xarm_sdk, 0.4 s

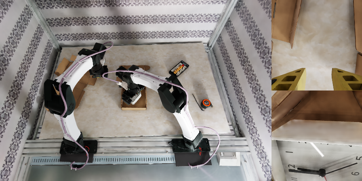R 287 1 46, -1 -1 -100, 78 -62 0, 85. L 382 189 136, 22 1 -98, 0 -100 -1, 30. Camera -169 -28 936, 49 2 -87, -1 -100 -2
right.set_servo_cartesian([287.0, 1.3, 46.3, 180.0, 0.8, 51.5])
right.set_gripper_position(779)
left.set_servo_cartesian([382.3, 189.3, 136.4, -179.2, -12.6, -0.2])
left.set_gripper_position(272)

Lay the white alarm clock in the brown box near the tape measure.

right.set_servo_cartesian([289.7, -1.3, 32.6, 180.0, 0.8, 51.5])
right.set_gripper_position(744)
left.set_servo_cartesian([382.3, 189.3, 136.2, -179.2, -12.5, -0.2])
left.set_gripper_position(274)
